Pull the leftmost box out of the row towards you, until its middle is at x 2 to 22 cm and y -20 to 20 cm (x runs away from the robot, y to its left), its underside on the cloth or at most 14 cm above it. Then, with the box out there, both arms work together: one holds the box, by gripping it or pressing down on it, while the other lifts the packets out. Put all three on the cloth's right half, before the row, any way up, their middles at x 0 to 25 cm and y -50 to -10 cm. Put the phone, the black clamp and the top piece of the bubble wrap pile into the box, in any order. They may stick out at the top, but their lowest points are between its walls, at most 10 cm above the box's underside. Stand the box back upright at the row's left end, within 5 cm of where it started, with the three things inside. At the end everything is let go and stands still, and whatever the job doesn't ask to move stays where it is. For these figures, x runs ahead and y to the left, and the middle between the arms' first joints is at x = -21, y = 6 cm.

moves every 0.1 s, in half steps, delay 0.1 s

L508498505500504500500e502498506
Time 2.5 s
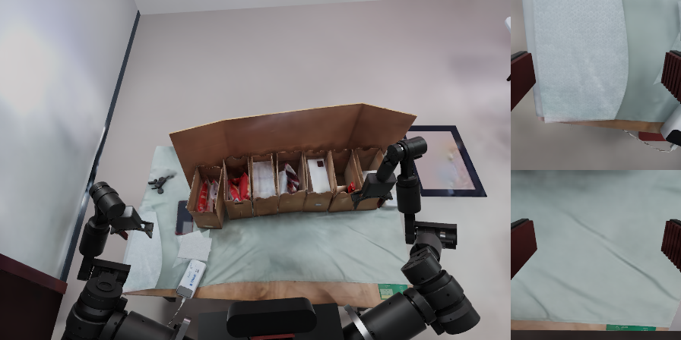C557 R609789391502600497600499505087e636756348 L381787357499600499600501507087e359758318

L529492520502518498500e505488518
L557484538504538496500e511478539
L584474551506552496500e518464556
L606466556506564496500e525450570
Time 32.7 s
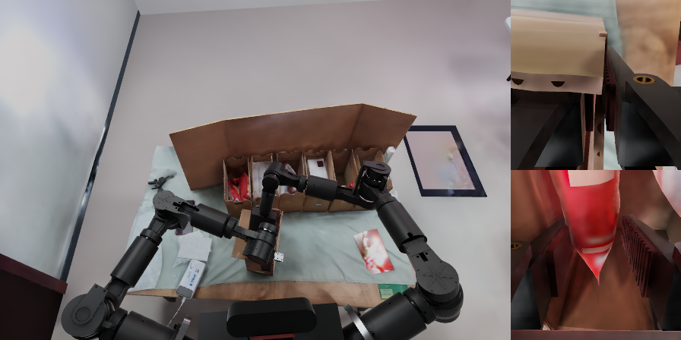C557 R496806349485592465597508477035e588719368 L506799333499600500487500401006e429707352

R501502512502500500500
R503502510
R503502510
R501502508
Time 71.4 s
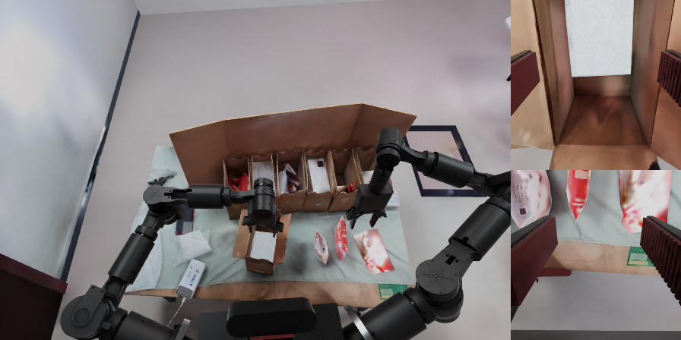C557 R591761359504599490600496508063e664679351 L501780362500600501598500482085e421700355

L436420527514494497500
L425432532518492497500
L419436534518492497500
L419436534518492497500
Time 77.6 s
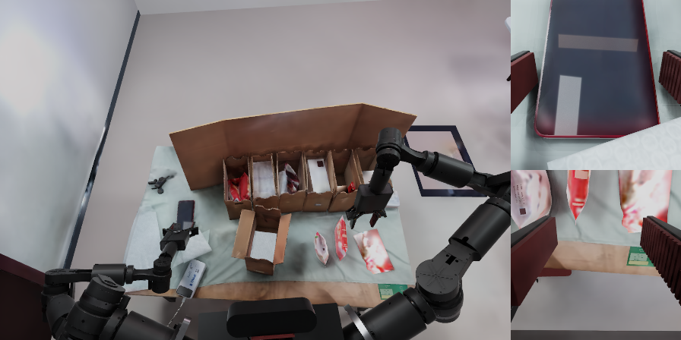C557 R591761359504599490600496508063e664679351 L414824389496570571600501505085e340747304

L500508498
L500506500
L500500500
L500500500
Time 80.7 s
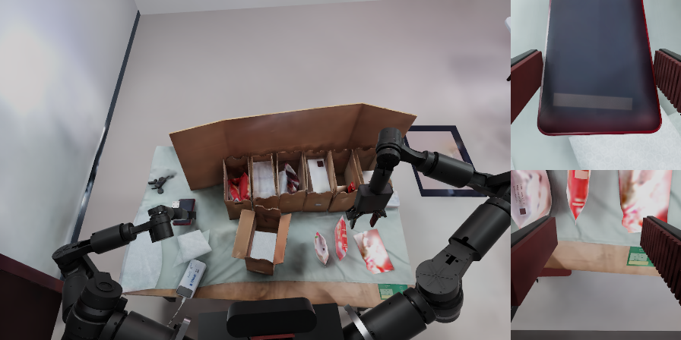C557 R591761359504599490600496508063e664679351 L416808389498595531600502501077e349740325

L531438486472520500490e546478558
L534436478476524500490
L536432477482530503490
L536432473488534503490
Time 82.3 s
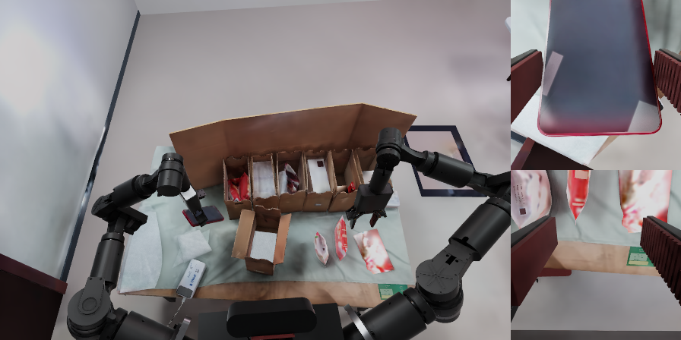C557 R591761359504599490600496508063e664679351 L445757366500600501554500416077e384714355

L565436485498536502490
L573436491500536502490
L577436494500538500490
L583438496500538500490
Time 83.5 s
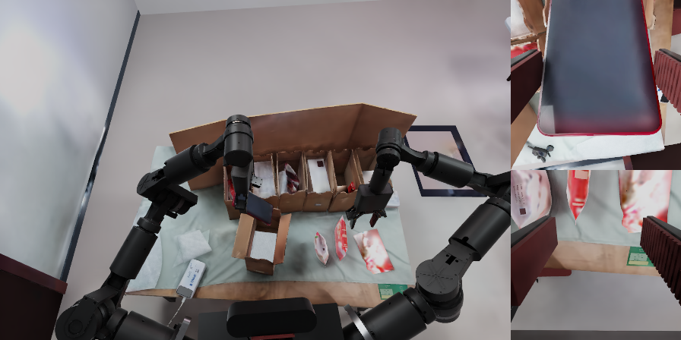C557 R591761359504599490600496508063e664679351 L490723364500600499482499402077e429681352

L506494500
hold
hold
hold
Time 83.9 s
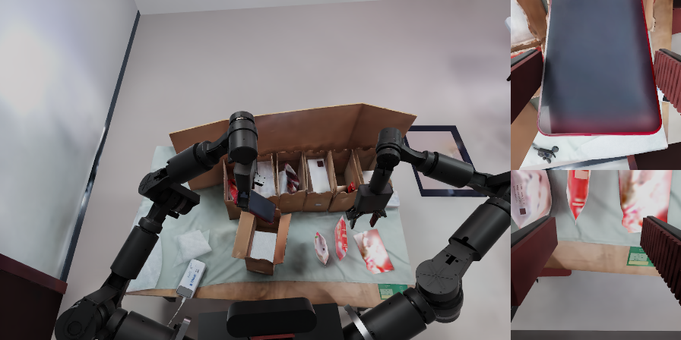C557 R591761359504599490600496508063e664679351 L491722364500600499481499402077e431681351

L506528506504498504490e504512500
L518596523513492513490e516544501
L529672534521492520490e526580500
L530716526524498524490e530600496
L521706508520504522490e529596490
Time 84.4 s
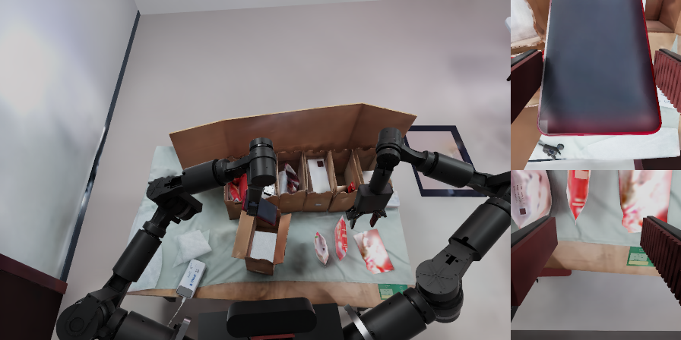C557 R591761359504599490600496508063e664679351 L496751370488598513485511402077e434690351

L510642495513508515490e521566490
L502562494506504506490e508530495
L500514498
hold
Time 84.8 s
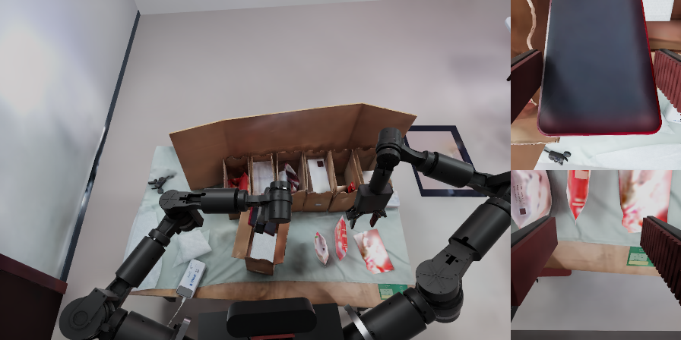C557 R591761359504599490600496508063e664679351 L498769369482597519481515403077e437703350

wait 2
L502552504e498528500
L502648504e488582495
L496674496e485596491
L493598489e492556493
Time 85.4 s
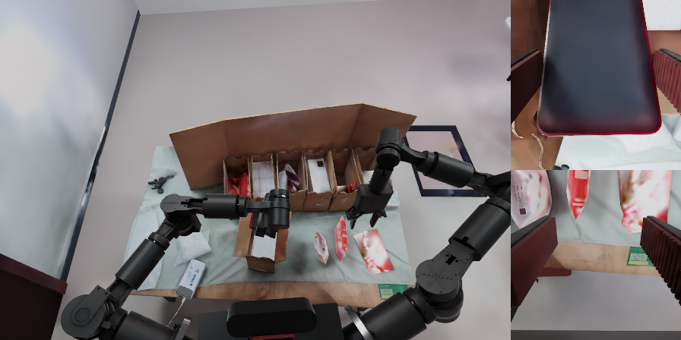C557 R591761359504599490600496508063e664679351 L498791370482596519482516403077e436709349

L494526496
hold
hold
hold
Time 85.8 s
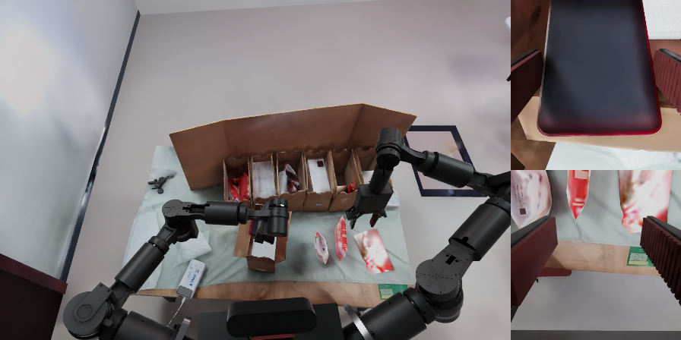C557 R591761359504599490600496508063e664679351 L498794370482597519481516403077e435715349

L500502498
L500504500
L500504500
L500506500
L500506500
Le500484504
L500504500e500482504
L500500500
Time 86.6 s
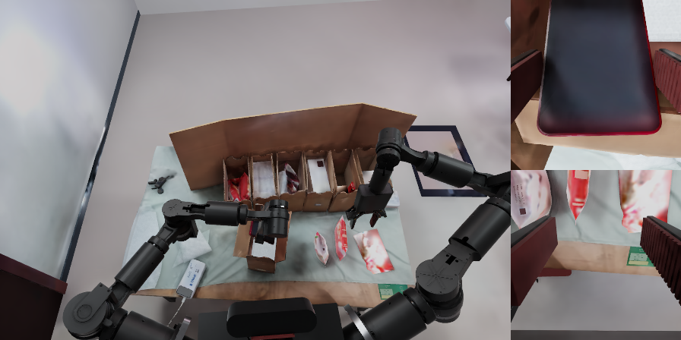C557 R591761359504599490600496508063e664679351 L498795370482597519482516403077e435714349

L500500500
hold
hold
L500500500500500500514
L500500500500500500510
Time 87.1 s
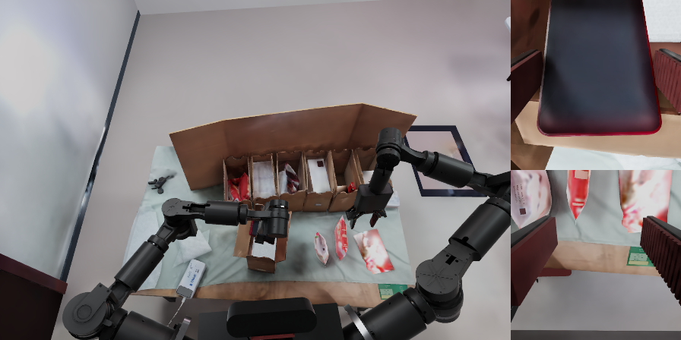C557 R591761359504599490600496508063e664679351 L498795370482597519482516403077e435713349

L500500500500500500508
hold
hold
hold
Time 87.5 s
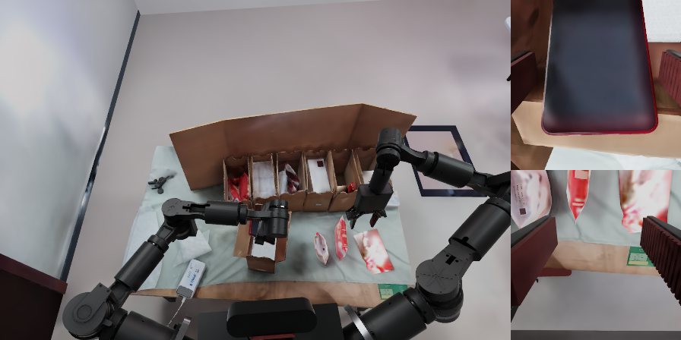C557 R591761359504599490600496508063e664679351 L498795369482597519482516403084e435713349

hold
L500486496
L500472494
L503440490
L507414486
L497402488498496496500
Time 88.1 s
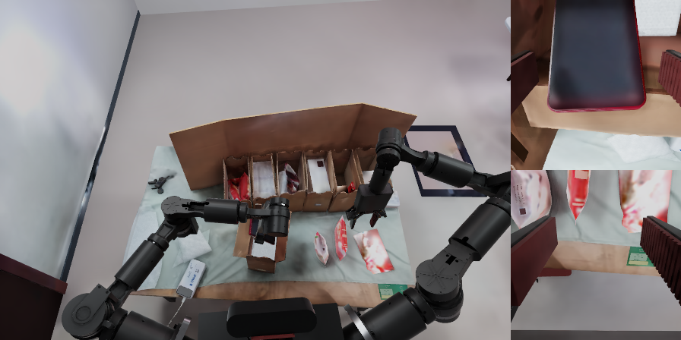C557 R591761359504599490600496508063e664679351 L498785368482597519481516403084e434708350

L483402491497492492500
L456416503495482486500e434460529
L437432509493476481500e405474535
L427440517494474479500
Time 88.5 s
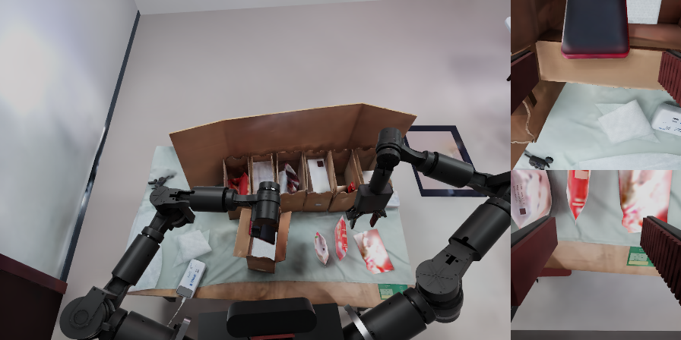C557 R591761359504599490600496508063e664679351 L491767367489598514494513401084e425701354

L427444517492474479500
L427446517492474479500
L427446515492474479500
L429446515492474479500
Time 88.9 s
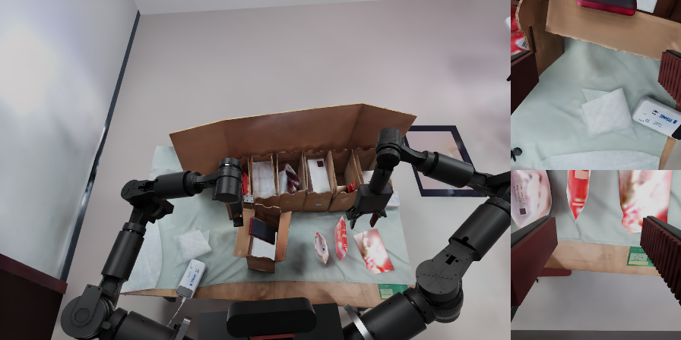C557 R591761359504599490600496508063e664679351 L477756369502600507514507401084e404700358

L431448515494474479500
L447462510495482486500
L463474507497488490500
L484488503498494496500
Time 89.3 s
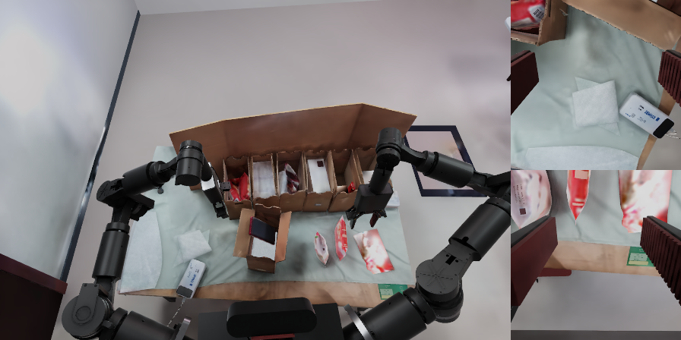C557 R591761359504599490600496508063e664679351 L466748371513599504528500404084e390700358

L494498502
hold
hold
L498506506500496500500e496504500
L490520523502484498500e484518497
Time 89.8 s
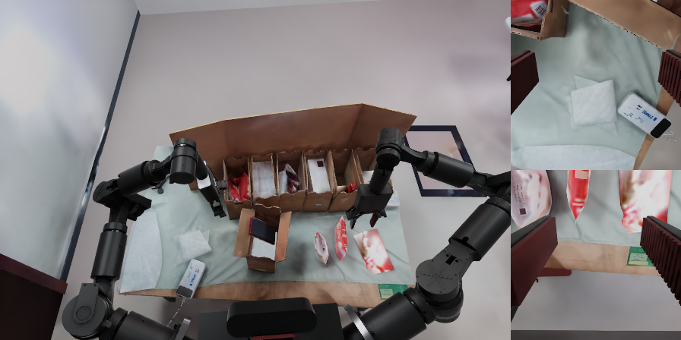C557 R591761359504599490600496508063e664679351 L465748372513599504530500405084e386702357

L479542545504470494500e467536491
L461564563504456494500e451552484
L442582580507444492500e438564477
L423594588511436493500e424570466
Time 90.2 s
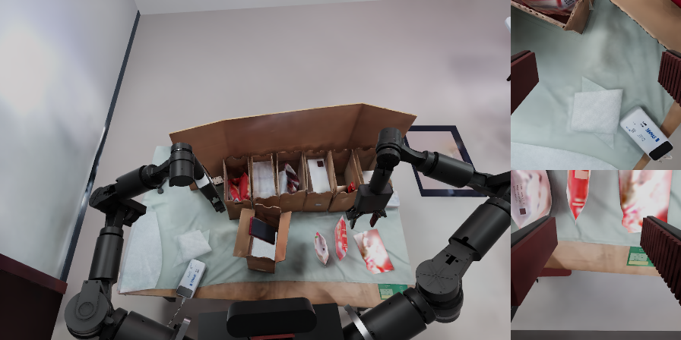C557 R591761359504599490600496508063e664679351 L458759385515598513558502419084e378710354

L401602593515432493500e415572455
L379604591519428493500e408570443
L359602582520428496500e405564431
L346594569522432496500e406554423
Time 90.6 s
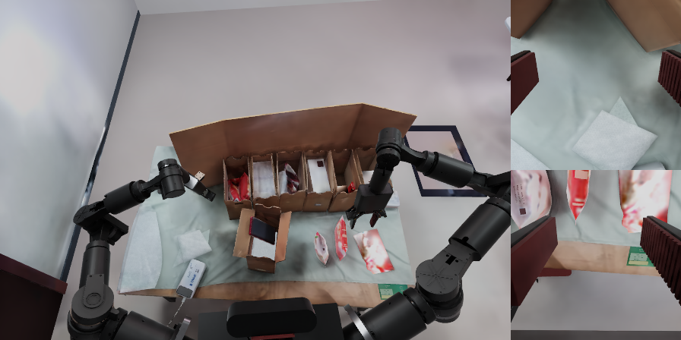C557 R591761359504599490600496508063e664679351 L439777402510595530588505454084e364722345

L341582554526438496500e406544415
L343566538528446498500e410530411
L352550523526454498500e418516412
L369534510526462498500e428504416
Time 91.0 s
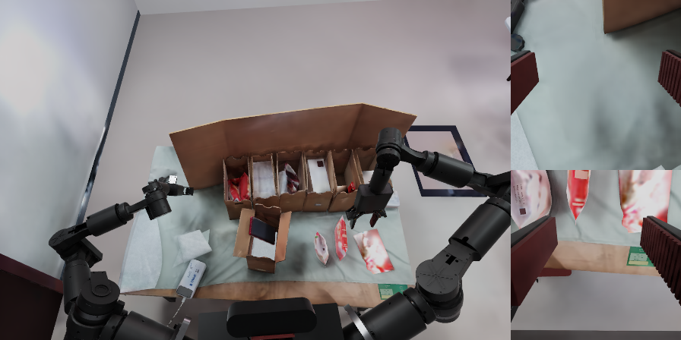C557 R591761359504599490600496508063e664679351 L405792414495586551600505502084e344730327

L388520502524470500500e438496423
L410512495520478500500e449490434
L432506493516484499500e460486445
L453504490512490499500e471488460
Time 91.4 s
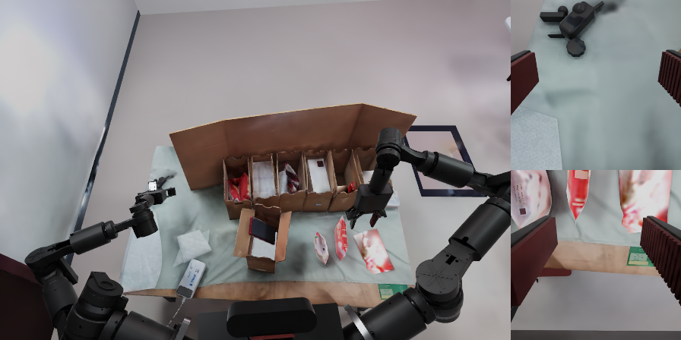C557 R591761359504599490600496508063e664679351 L387795414486577563598501521084e334730314

L472502494508496501500e482492475
L488502497e493496489
hold
hold
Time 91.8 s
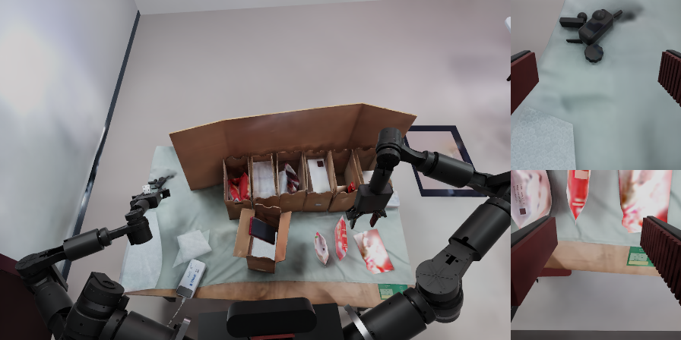C557 R591761359504599490600496508063e664679351 L383795414484574565597501523084e331729310

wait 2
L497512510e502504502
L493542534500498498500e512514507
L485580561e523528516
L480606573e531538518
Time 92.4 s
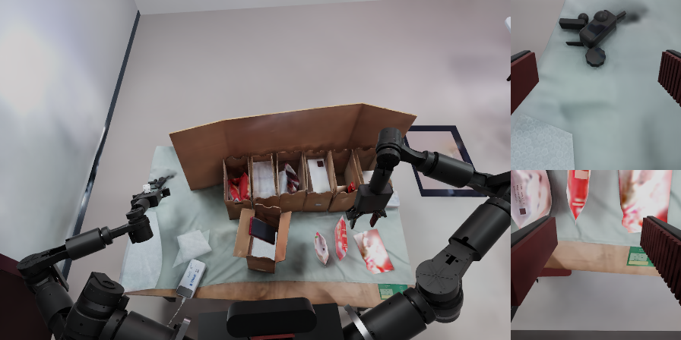C557 R591761359504599490600496508063e664679351 L381803420484574565597500524084e333731311

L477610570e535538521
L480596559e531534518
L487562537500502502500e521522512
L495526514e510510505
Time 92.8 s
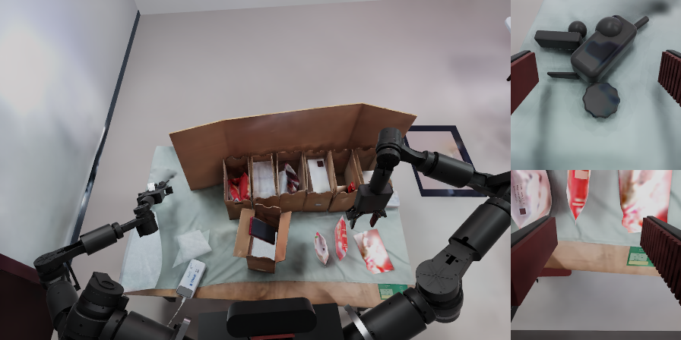C557 R591761359504599490600496508063e664679351 L377822432484574565597500524084e337737314

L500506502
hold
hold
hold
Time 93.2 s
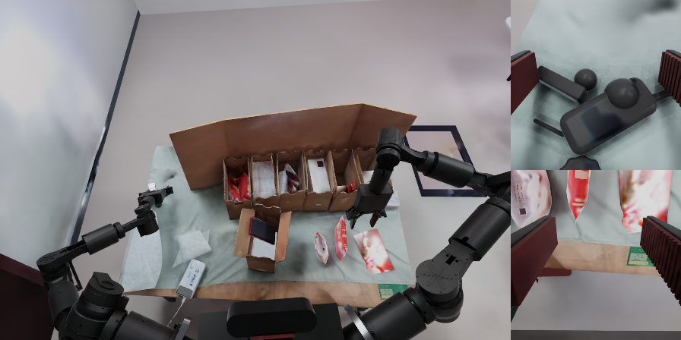C557 R591761359504599490600496508063e664679351 L377822432484574565597500524084e338738315

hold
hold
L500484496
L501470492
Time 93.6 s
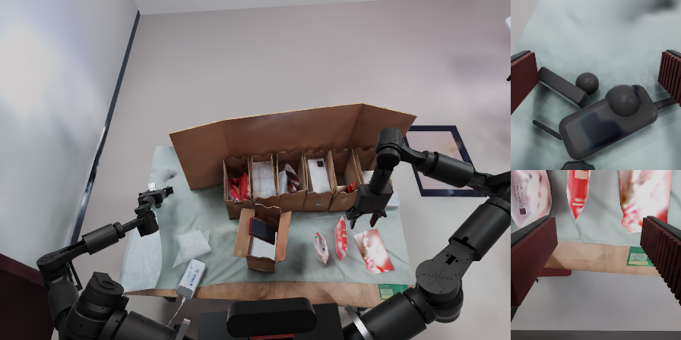C557 R591761359504599490600496508063e664679351 L378822432485574565597500523084e337736314

L502450468500508500500
L500434446500516500500
L495436427498522500500
L496442421498526500500
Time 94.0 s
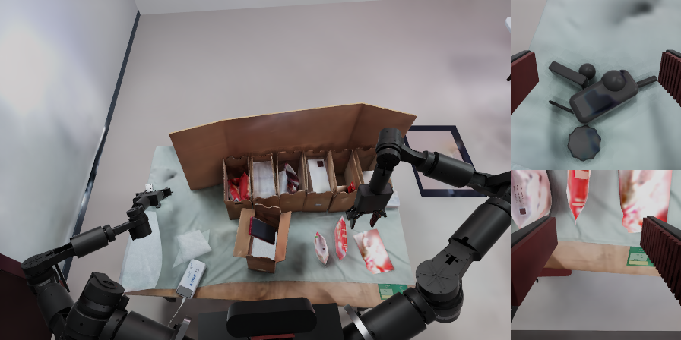C557 R591761359504599490600496508063e664679351 L379810423492574566599500513084e330728308

L495458439500518500500
L493472457500512502500
L494488479500506502500
L496496494
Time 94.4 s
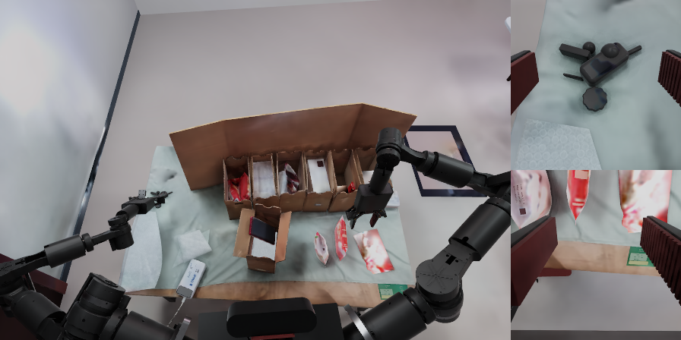C557 R591761359504599490600496508063e664679351 L378803414498575567600500502084e322717300

hold
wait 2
L500522502e504520498
L500574504e515566489
L500618496e526600476
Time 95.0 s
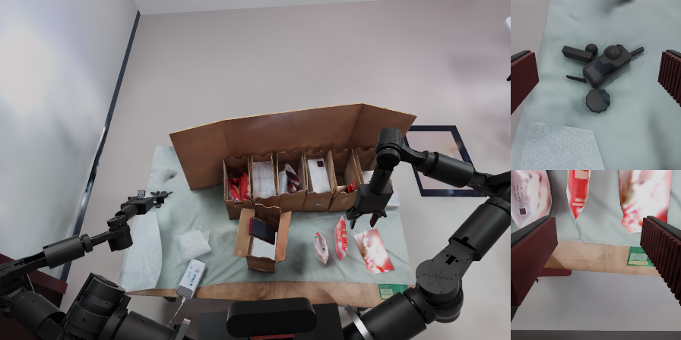C557 R591761359504599490600496508063e664679351 L378806415498574568600500502084e323719299

L503608486e524586474
L505556488e513542485
L502514496
hold
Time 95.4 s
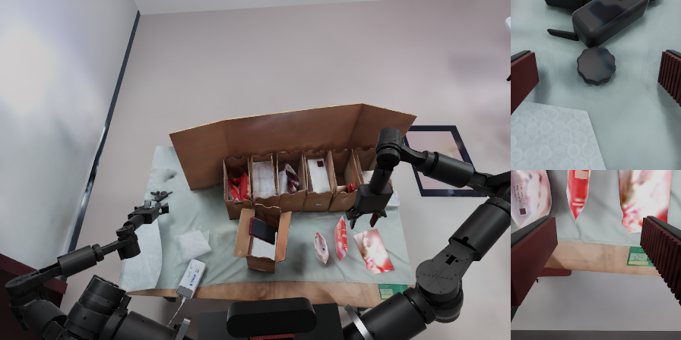C557 R591761359504599490600496508063e664679351 L379823412498575566600500503084e326732296

hold
hold
L500500502500500500460
L500502504500500500460
L498502502500500500469
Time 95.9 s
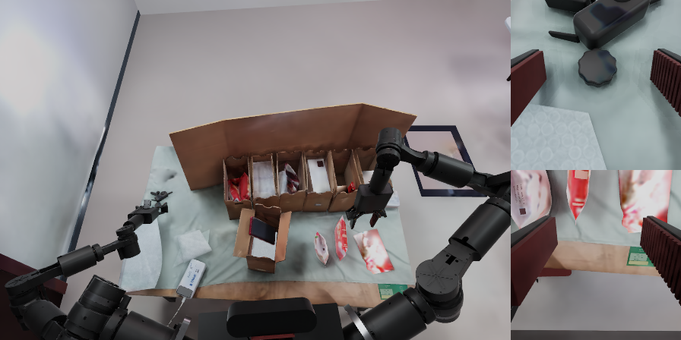C557 R591761359504599490600496508063e664679351 L378823413498575566600500503056e326732296

L500502502500500500489
L500504502500500500505
L498504504
hold
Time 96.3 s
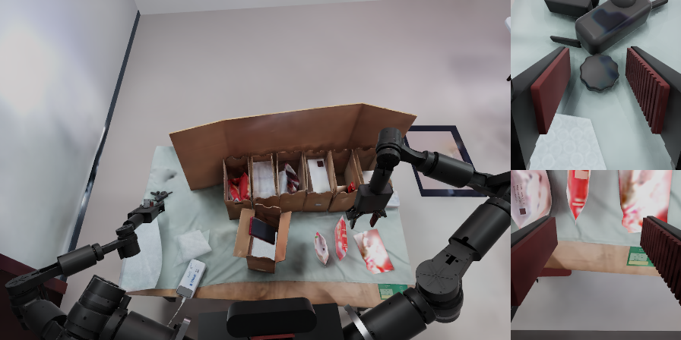C557 R591761359504599490600496508063e664679351 L378823414498574567600500503043e326732296

L500502500
L500500500
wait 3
L500500500500500500492
L500500500500500500492
L500500500500500500484
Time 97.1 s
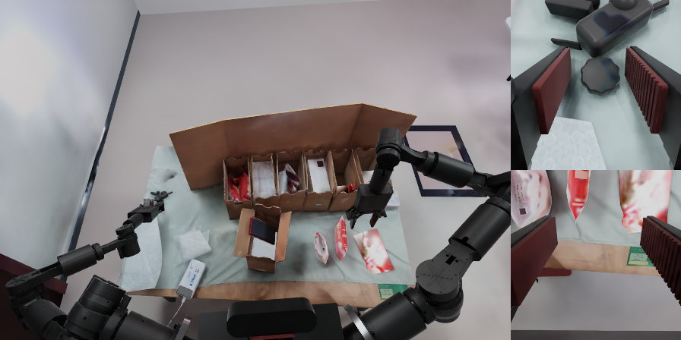C557 R591761359504599490600496508063e664679351 L378822414499574567600500502034e326732296

L500500500500500500484
L498500500500500500484
L498500500500500500484
L498502500500500500492
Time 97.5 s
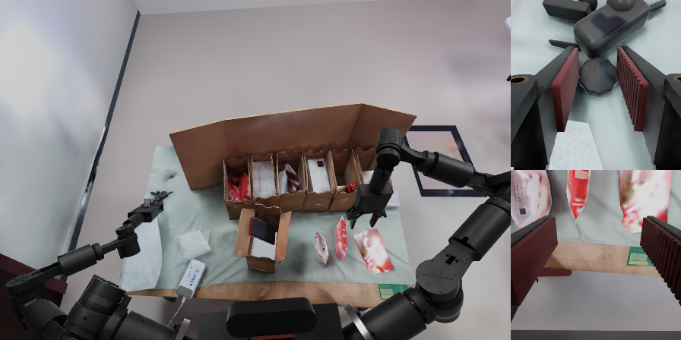C557 R591761359504599490600496508063e664679351 L378822414499574567600500502029e326732296

L500500500500500500492
L501482492500500500492
L501464486
L524442474490502501490
